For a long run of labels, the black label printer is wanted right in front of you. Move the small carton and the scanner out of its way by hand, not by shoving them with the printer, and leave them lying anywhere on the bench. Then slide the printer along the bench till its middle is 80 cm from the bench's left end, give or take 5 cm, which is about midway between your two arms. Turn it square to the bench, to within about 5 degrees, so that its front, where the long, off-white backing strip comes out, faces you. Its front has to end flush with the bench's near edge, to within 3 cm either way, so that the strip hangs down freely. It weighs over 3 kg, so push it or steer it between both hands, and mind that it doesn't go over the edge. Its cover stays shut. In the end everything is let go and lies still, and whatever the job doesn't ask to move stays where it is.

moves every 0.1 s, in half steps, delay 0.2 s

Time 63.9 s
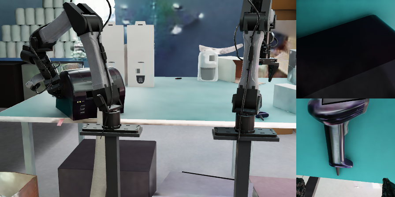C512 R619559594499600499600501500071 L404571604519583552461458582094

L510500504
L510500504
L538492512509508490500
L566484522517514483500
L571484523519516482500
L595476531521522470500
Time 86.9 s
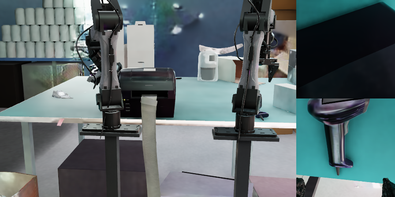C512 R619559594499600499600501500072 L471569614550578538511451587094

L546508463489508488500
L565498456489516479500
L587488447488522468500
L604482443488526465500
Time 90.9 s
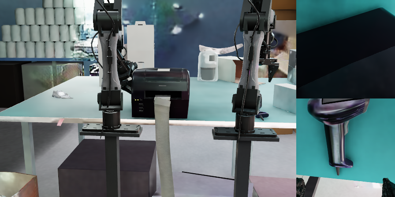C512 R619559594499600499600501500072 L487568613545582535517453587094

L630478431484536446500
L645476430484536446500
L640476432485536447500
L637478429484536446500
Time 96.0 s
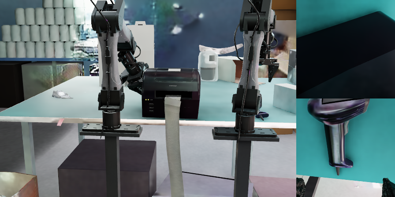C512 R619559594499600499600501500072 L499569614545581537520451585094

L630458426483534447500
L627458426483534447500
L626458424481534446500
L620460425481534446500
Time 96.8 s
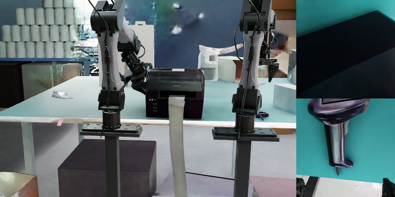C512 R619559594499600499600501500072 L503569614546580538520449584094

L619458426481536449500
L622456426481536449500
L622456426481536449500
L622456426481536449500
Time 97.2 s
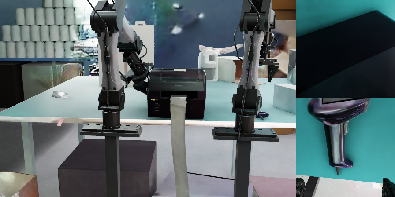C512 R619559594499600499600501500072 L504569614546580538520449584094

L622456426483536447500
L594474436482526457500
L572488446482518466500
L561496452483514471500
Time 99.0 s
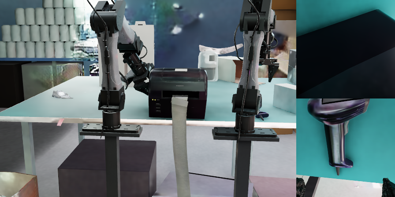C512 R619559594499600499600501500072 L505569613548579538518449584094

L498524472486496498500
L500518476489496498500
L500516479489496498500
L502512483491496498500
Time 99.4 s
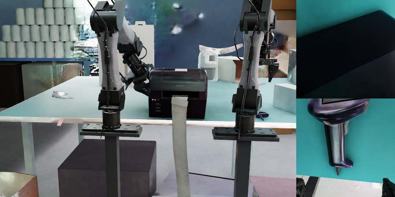C512 R619559594499600499600501500072 L505570612548580537518450585094

L502504489494498498500
L502504489494498498500
L502504489
L504504490
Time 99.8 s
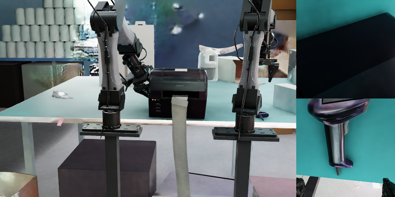C512 R619559594499600499600501500072 L504571612547580536517452586094

L504504490
L504502490
L504502490
L505502491
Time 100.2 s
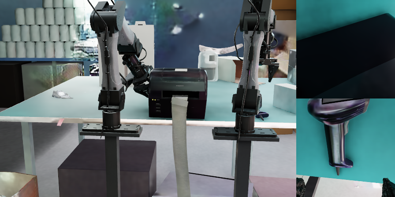C512 R619559594499600499600501500072 L504571611547581536516452587094

L505502491
L505502491
L505500491
L504500493
L504500493
L505500491
L479488497500494497500
L452474503501484499500
L430436513504476498500
L414400531513470503500
L417384549520472507500
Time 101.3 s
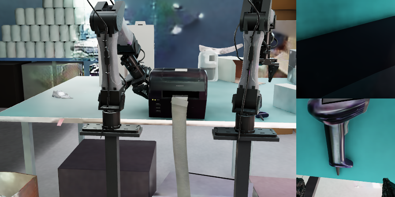C512 R619559594499600499600501500072 L501572606549582529511461591094

L426378563528476511500
L445412553525482511500
L457442545523488513500
L463458539521490513500
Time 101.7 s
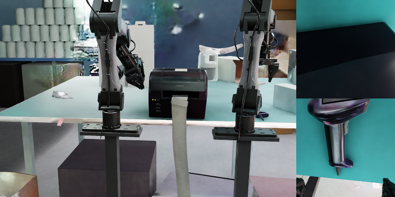C512 R619559594499600499600501500072 L494560607548581534501461592094

L463462536519490514500
L463462536519490514500
L464462538519490514500
L466468532516492515500
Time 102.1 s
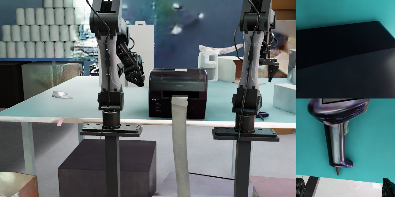C512 R619559594499600499600501500072 L494558608548580536500460591094

L473482521512494513500
L481494512506496511500
L489500506505498507500
L496498504
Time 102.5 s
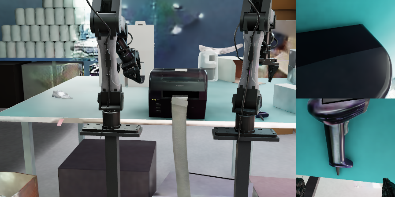C512 R619559594499600499600501500072 L490554612543580542499454589094

hold
hold
hold
hold
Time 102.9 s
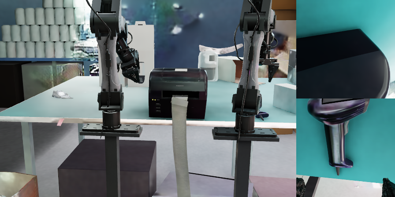C512 R619559594499600499600501500072 L489554612541580543499453588094

hold
hold
hold
hold
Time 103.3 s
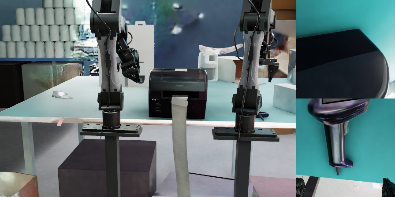C512 R619559594499600499600501500072 L489554612541580544499452588094

hold
hold
hold
hold
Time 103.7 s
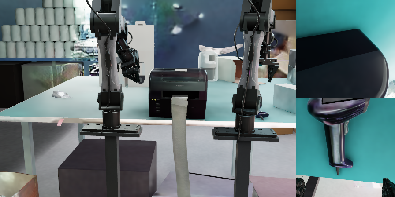C512 R619559594499600499600501500072 L489554613541580544499452588094

hold
hold
hold
hold
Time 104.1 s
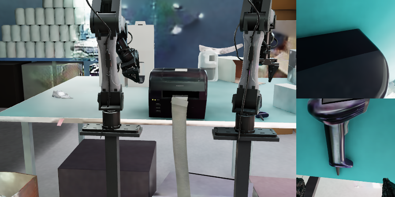C512 R619559594499600499600501500072 L489554613541580544499452588094

done
